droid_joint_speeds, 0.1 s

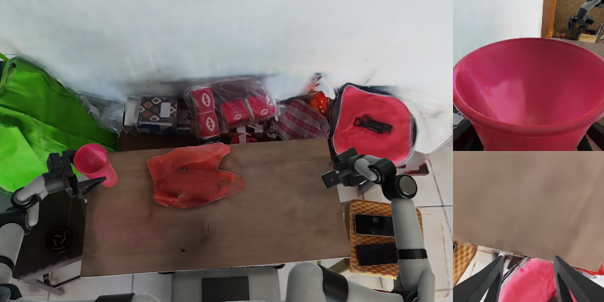R joints 14 71 31 -115 -4 -25 -84, 428 -361 33, 21 26 -94, 86 41 31, 47. L joints -61 81 -83 -77 88 -37 -79, 412 340 170, 39 -91 -17, -92 -39 0, 76. Camera 64 -9 1048, 40 -1 -92, -3 -100 -1

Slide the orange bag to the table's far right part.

[-0.40, 0.02, -0.49, -0.22, 0.05, 0.41, -0.04, 0.50, 0.00, 0.00, 0.00, 0.00, 0.00, 0.00, 0.00, 0.34]
